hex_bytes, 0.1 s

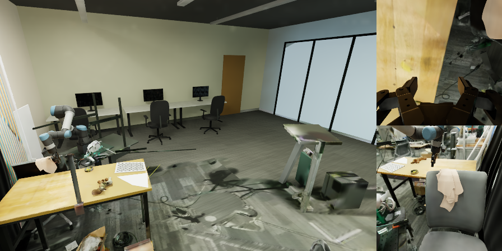R -1310 957 1658, 24 97 8, -51 6 86, 65. Camera 1076, 0 33 94, 100 0 0

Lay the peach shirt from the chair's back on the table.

8FA8F67727E88828123B8
